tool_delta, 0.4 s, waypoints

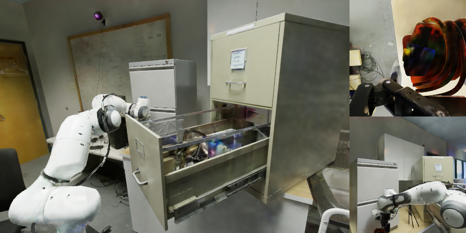R -255 500 1187, -9 99 7, 58 0 82, 80. Camera 590, -1 24 97, 100 5 0

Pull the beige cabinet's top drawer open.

R483455345499491472500
